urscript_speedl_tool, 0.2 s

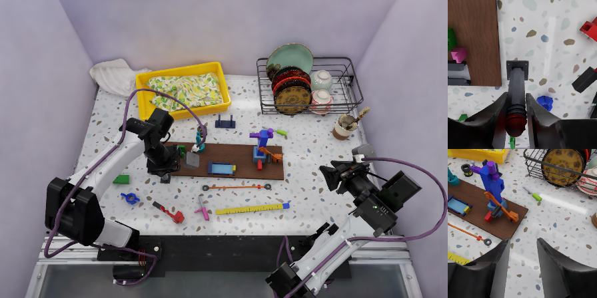R 303 720 351, -42 22 88, 90 -1 43, 32. L -196 846 388, 23 97 0, 0 0 -100, 21. Camera 966, 0 87 49, 100 -1 0

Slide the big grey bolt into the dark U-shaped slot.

speedl(in_tool([0.000, 0.000, 0.000, 0.00, 0.00, 0.00]), a=5) # right
rq_move(157) # right
speedl(in_tool([-0.049, -0.127, -0.034, 0.01, 0.00, 0.06]), a=5) # left
rq_move(240) # left
